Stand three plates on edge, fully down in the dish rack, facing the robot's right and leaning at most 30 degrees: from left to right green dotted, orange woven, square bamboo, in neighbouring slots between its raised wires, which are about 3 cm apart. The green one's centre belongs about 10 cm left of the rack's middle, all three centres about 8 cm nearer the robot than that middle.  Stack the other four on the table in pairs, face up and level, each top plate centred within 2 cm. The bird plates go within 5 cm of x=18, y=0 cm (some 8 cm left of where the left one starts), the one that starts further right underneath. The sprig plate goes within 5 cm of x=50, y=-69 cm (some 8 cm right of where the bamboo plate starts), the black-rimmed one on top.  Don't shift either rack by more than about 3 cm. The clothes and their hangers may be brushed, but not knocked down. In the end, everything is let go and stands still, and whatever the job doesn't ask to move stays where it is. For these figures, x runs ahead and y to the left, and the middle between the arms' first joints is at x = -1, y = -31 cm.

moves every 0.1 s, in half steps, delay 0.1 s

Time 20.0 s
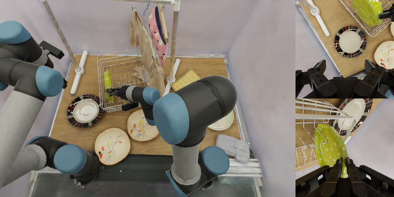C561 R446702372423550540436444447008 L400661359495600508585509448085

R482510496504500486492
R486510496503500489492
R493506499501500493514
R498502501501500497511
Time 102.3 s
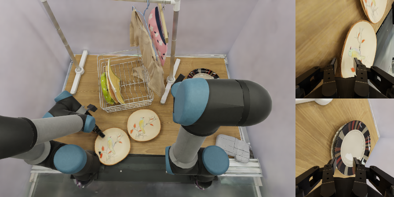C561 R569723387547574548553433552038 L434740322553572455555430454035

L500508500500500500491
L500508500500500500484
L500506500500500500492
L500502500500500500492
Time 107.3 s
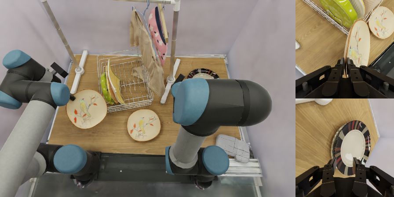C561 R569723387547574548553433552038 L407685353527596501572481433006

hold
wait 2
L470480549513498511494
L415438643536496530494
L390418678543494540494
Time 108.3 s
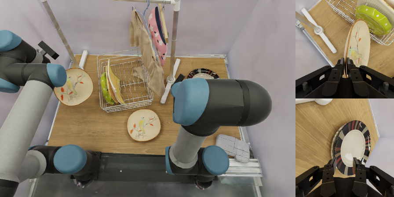C561 R569723387547574548553433552038 L392673376509597522575508434006

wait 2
R484500488497496499500
R444498454494488497500
R401496407489478493500
R380496366486470487500
R393498352485468486500
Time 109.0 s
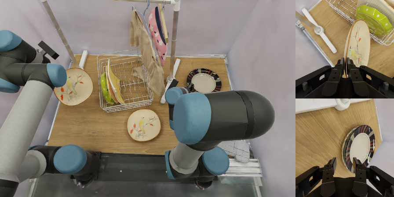C561 R555723373544576549544435562038 L392673376508597522575508434006

R421500365488470486500
R455500406492480491500
R483500454497490495500
R498500488
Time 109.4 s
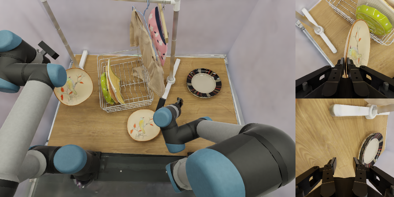C561 R544723355541576551530436571038 L392673376508597522575508434006

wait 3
R494502497500498500500
R468504488498488501500
R431506472496476500500
R400510453493462499500
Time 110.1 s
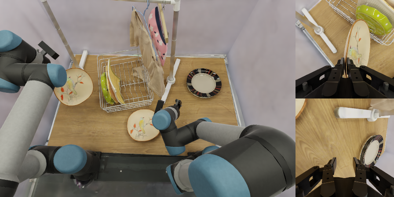C561 R541723353539576552527437573038 L392673376508597522575508434006

R379510433491454500500
R371512415490448499500
R370512397488444500500
R382512385489444497500
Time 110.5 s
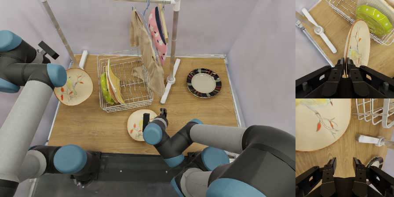C561 R520725340524579557504441581038 L392673376508597522575508434006

R399510383490448499500
R421506393492456498500
R443506413493466499500
R465502442495478499500
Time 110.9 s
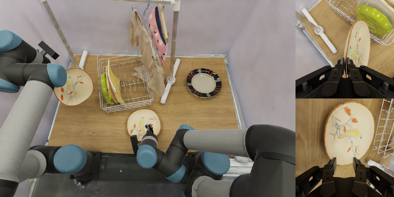C561 R503727320507582557477446581038 L392673376508597522575508434006

R482502473497490499500
R493500492
hold
hold
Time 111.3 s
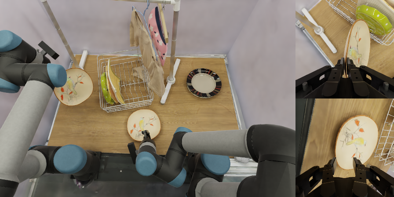C561 R500728315504583556471447580038 L392673376508597522575508434006

hold
R496510500
R497522502
R498532501
R500534500
R500532500
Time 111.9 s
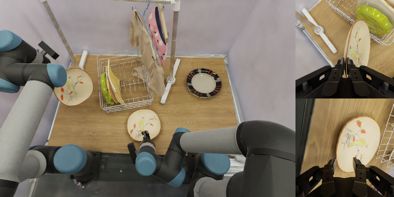C561 R499731315504583556471447580038 L392673376508597522575508434006

R498532501
R499526503
R500524504
R504520507
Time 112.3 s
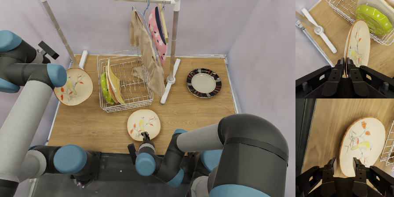C561 R499736316504583556471447580038 L392673376508597522575508434006

R504520507
R504518507
R501516506
R502512503500500500493
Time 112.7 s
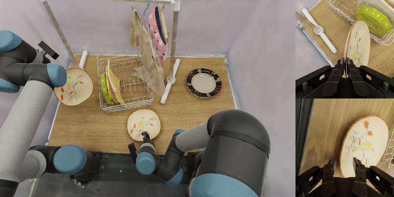C561 R499739317504583556471447580038 L392673376508597522575508434006

R501506502500500500493
R502506499500500500488
R503508501500500500493
R503508501500500500489
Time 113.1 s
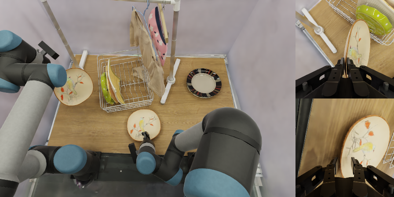C561 R499740317504582556471447580027 L392673376508597522575508434006

R503506501499500498494
R500504500499500498494
hold
R500500500500500500481
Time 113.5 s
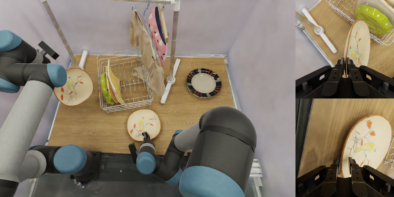C561 R499741317504583556471447580019 L392673376508597522575508434006

R500498500500500500482
R500494500500500500484
R500492500500500500489
R500488500501500502489
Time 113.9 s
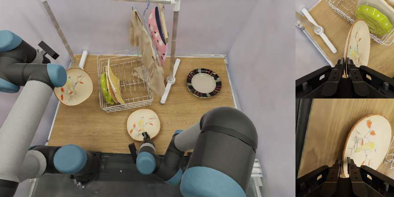C561 R499741317504583556471447580011 L392673376508597522575508434006

R500488500501500502489
R500484500
R502482499503500501490
R500476500505500501490
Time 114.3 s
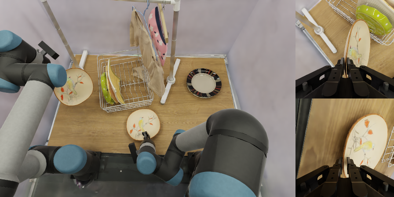C561 R499738317503582557472446579009 L392673376508597522575508434006

R500474500508500502491
R501470502508500502491
R501468502510500501493
R501466502511500503493
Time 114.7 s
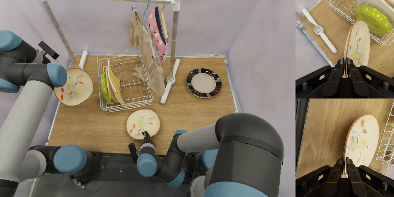C561 R499734317502580560473442577006 L392673376508597522575508434006

R500466500512500505494
R500466500512500505495
R501464502514500504495
R501464502516500504495
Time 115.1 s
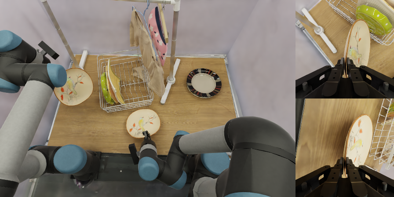C561 R499728317500575566474437573005 L392673376508597522575508434006

R499466503515500505495
R500478500509500504495
R501488502
R501496502
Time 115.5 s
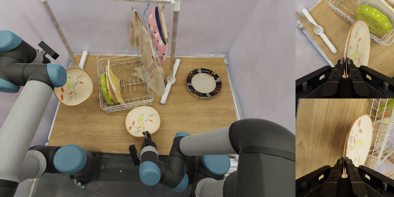C561 R499723317498571571475431568005 L392673376508597522575508434006

R501496502
hold
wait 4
R488502491495494499495
R462508469480476493495
